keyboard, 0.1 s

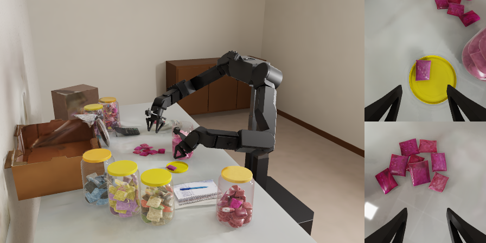R -173 715 1810, -25 88 -40, -83 1 56, 56. L -15 716 1486, -54 78 32, 51 0 86, 63. Camera 809, 0 34 94, 100 0 0

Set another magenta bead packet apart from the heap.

R> a3 f6 s15 q3 x1
